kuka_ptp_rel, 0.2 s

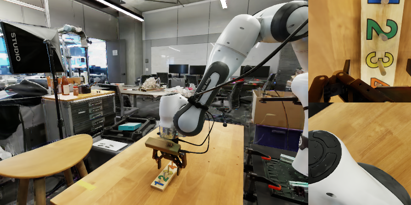R joints 41 37 -16 -119 21 153 100, 526 233 11, 0 0 -100, 100 0 0, 84. Camera 264 823 453, 48 -85 -20, -87 -49 0

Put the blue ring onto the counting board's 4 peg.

PTP_REL {A1 2.08, A2 -4.07, A3 -2.64, A4 -1.26, A5 -1.24, A6 -2.85, A7 0.72}
GRIP(83.4)
